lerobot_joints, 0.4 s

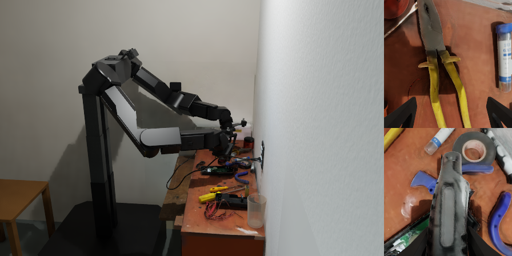R joints -47 24 43 -60 -43 41 56, 562 -139 80, 27 47 -84, 86 -50 0, 36. L joints 52 -4 -53 55 46 51 -74, 587 76 71, 24 -1 -97, 21 -98 6, 72. Camera 560 -1706 802, -10 93 -34, 99 10 0
{"right_j1.pos": -46.7, "right_j2.pos": 24.4, "right_j3.pos": 42.6, "right_j4.pos": -59.5, "right_j5.pos": -43.4, "right_j6.pos": 41.0, "right_j7.pos": 55.7, "right_grip.pos": 36, "left_j1.pos": 52.4, "left_j2.pos": -4.4, "left_j3.pos": -53.5, "left_j4.pos": 55.4, "left_j5.pos": 46.0, "left_j6.pos": 50.6, "left_j7.pos": -74.0, "left_grip.pos": 72}

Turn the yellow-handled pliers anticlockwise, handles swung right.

{"right_j1.pos": -46.7, "right_j2.pos": 24.4, "right_j3.pos": 42.6, "right_j4.pos": -59.5, "right_j5.pos": -43.4, "right_j6.pos": 41.0, "right_j7.pos": 55.7, "right_grip.pos": 0, "left_j1.pos": 52.7, "left_j2.pos": -3.7, "left_j3.pos": -53.1, "left_j4.pos": 52.5, "left_j5.pos": 47.3, "left_j6.pos": 49.6, "left_j7.pos": -73.4, "left_grip.pos": 73}
